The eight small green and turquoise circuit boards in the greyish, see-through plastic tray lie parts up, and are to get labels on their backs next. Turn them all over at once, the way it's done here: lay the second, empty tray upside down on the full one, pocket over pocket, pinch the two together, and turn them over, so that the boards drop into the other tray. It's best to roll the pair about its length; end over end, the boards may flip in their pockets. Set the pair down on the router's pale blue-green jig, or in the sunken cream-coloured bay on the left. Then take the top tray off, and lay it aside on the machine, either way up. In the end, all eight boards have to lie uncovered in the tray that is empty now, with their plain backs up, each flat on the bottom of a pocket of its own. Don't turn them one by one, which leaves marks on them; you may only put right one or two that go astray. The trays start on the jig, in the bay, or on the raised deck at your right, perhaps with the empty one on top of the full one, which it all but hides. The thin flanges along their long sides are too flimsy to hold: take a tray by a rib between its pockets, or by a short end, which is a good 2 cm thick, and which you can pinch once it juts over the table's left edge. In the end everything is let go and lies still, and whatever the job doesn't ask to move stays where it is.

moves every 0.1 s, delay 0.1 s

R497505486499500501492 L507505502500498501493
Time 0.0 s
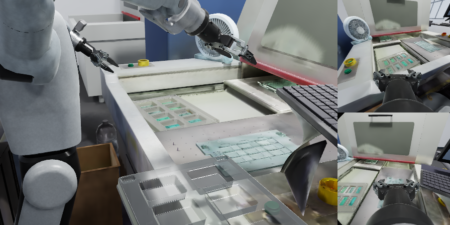C522 R550550464572559537547498412101e456487356 L441591598580560497496501400101e308548548

R494510472499501503493 L515510503500496502493
R492513466500502504495 L520512500499496502494e506485518
R495508479 L513507499499497501500e503476514
R494508479500501502492 L511509500499497502493
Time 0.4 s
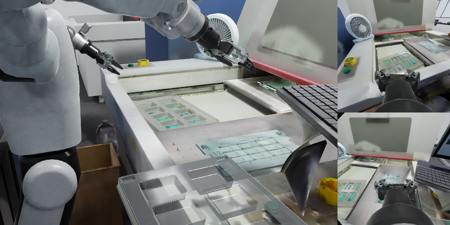C522 R548554454570562535546498411095e451494348 L446594599579561501501500400095e310546553

R493510471499501502492 L515510503500496502493
R492512467499501503494e477526479 L519513501499496502495e511486522
R494507480e480503492 L512508500499497502500e508478516
R495506478499501501493 L511509500500497502492
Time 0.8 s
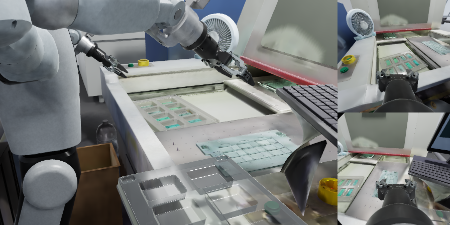C522 R545558444568565534545499411088e445504341 L452598600577563505507499400088e313541559

R494510471499502502493 L516509503500496502492
R492512467500502503495e466496495 L519512500499496502494e516488524
R495506479e470475505 L513507500e512483517
R496507474498502502492 L511509500500497502493
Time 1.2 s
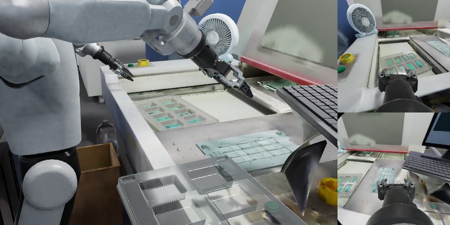C522 R542562433567567532544499410081e435505339 L458602601575565509513499401081e318537567

R493512471499501503492 L516510504500495502493
R493512464499502503494e465472512 L519512500499496503495
R496507475e475466516 L512508500e514494516
R497508473498502502493 L512508502500497501492e514493516
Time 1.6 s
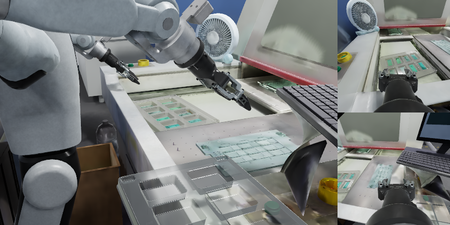C522 R539566423565570531543500410074e423496342 L464605602573568513519499402075e324536574

R493513470499501504493 L514511506500495502492
R493513463499502504495e478476516 L518512503499495503494
R497507475e486473519 L511509503500497502500
R496510473498502502492 L512508502500497501493
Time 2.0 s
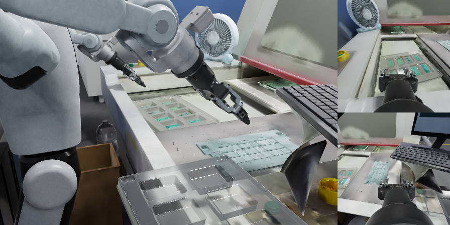C522 R537570412562573529542501409068e415488347 L469609603570570517525499403067e331535581

R493513470498501503492 L515511505500495502493
R493512463499502503494e489483515 L519512503499495502495
R497507475e495481516 L512508503499497501500
R496509473498503502493 L511508503500497502492
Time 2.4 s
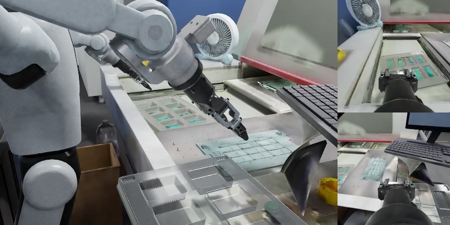C522 R534574401560575527541501409061e411482352 L475613604567571520530499405061e339536587

R493512470498502503493 L515510505500495502492
R493513464499502503495 L520512503499495502494
R497507475e500490509 L511509504500497502500
R496507475499502502492e502489510 L512508504500497502493
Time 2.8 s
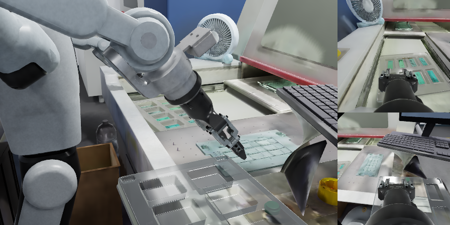C522 R532579391558578525539500408054e410479354 L481617605564573524536499407054e348537593

R493511469498501504492 L515510505500495502493
R493513465498502503494 L518511504500495502495
R496508474499502502500 L511508504500497501500
R496506480500501502493 L509507504500497501492
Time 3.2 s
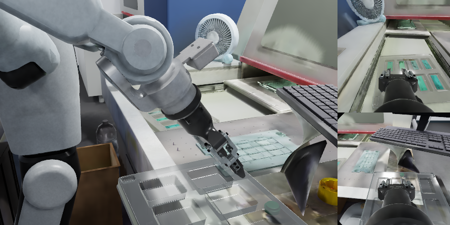C522 R529583380555580523538500407047e410477357 L487620606561575527541500409048e356537597

R497506480499501502493 L508508504500497502492
R497507481499502501495e504496503 L509507502500498502494
R497505486 L506506503500498501500
R497505487499501501500 L504506502499498501500
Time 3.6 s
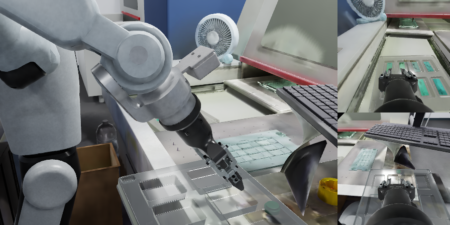C522 R528585373554581522537500407041e411476357 L490622607559576529544500410040e362538599

R499503489 L503505502
R499503492 L503504503500498501500
R499503494500500501500 L502503502
R499502494 L502503501
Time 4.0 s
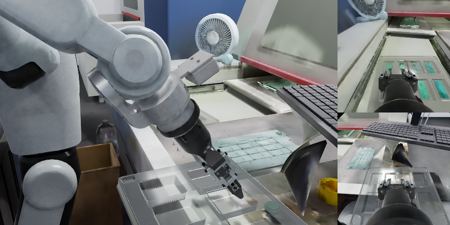C522 R527586370553582521536500407041e411476357 L492624607557577530546500411040e365538600

R499502494 L501503502
R499503494 L502504502
R499502495 L502503501500499500500
R499501497 L501502500
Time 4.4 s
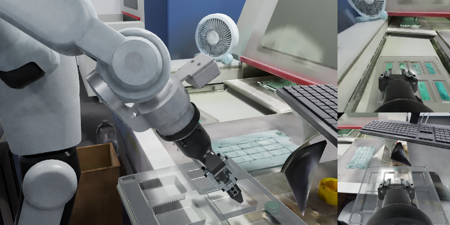C522 R527587368553582521536500407041e411476357 L493624608557576530547500411040e367538600

L499502500
L499502500
L499502500
hold
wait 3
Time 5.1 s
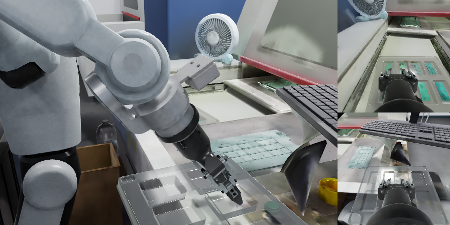C522 R526587367553582521536500407041e412476357 L493625608557577530547500412040e368538601

R506511499500500501500 L503512503500499501500
R512522498500499501500 L506524505
R510523500 L505524505
R507516500 L504517505500499501500
R504513500 L504512504
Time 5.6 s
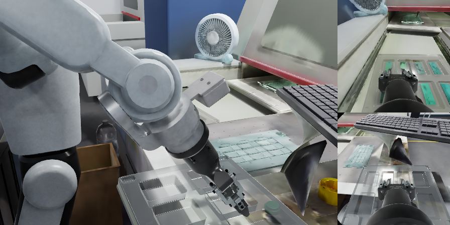C522 R530594367552583521537501407041e417479353 L495632609556577531548501412040e372539602

R503513501 L504512503
R501509500500500500460 L502508502500500500460
R500504500500500500460 L501502501500500500460
R500501499499500501471 L500500501500500500471
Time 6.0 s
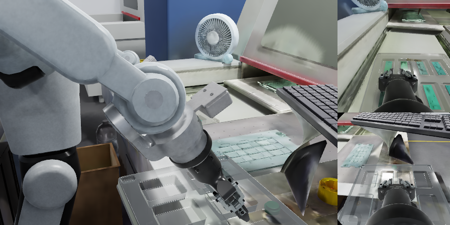C522 R531598367552583522537501407025e419481351 L496636609555577531548501413025e375540602

R500501500500500501480 L500500500500500500480
R500501500500500500480 L500499500500500500480
R500501500500500500480 L500499500500500500480
R500497500 L501494500
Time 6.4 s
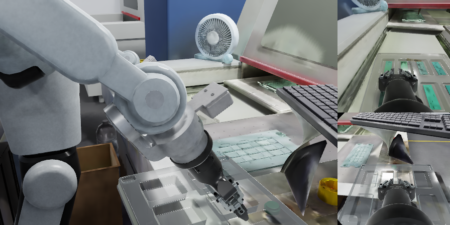C522 R531598367552583521537501407021e420481352 L496636609555577531549501413021e375540602

R499492500 L501488500
R499490500 L503476501
R499490501 L505467501
R499492502 L507465500
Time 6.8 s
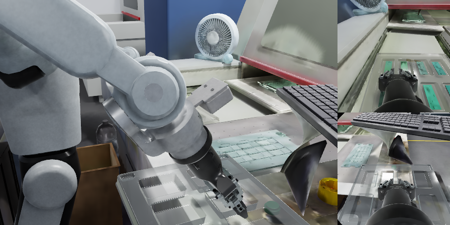C522 R531596367551583521537500407021e419480352 L496631610554578531549501413021e374539602

R499493502 L505470499
R499494502 L505475500
R499496502 L503485500
R500496502 L503487500
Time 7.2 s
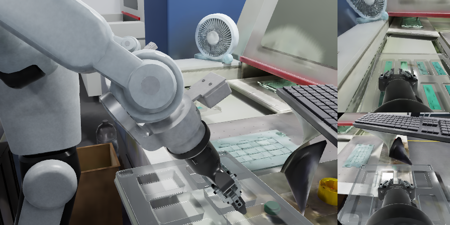C522 R530594367552583521537500407021e417479353 L497621610554578531549501413021e371538601

R500496501 L502487500
R500495501 L504484501
R500496501 L502488500
R500497501 L502489500
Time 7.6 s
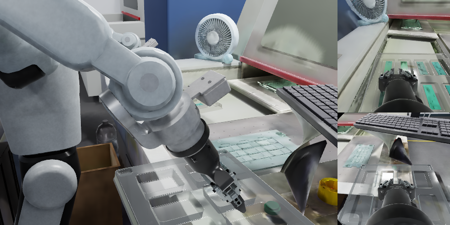C522 R530593367551583521537500407021e417479354 L497618610554578531549501413021e371538601

R500497502 L502491500
R500497502 L503491500
R500497502 L502491500
R500497501 L502490500
